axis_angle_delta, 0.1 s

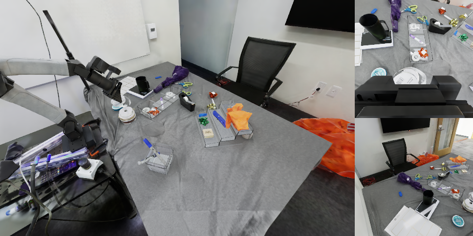R 274 19 165, 58 6 -81, 18 -98 6, 31. Camera 192 -728 610, 39 62 -67, 81 -58 -6

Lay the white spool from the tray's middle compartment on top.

position: -4.7 -0.2 -1.1; rotation: 0.45 0.85 -0.26 3.7; gripper: 2.7
